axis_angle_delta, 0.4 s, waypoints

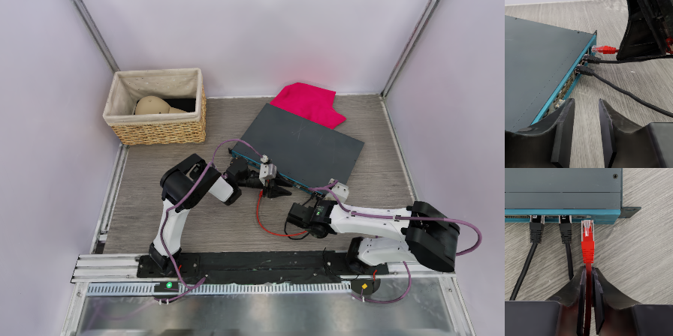R 167 -217 44, 66 -37 -65, -50 -87 -2, 4. L 243 -103 75, -14 -99 -1, -99 14 0, 25. Camera -174 6 951, 50 2 -87, -1 -100 -3

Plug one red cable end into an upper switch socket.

right position: 0.8 0.7 -0.2; rotation: 0.87 -0.41 0.28 2.3; gripper: 0.0
left position: 0.0 0.0 0.1; rotation: -0.69 0.02 0.72 0.2; gripper: 2.6
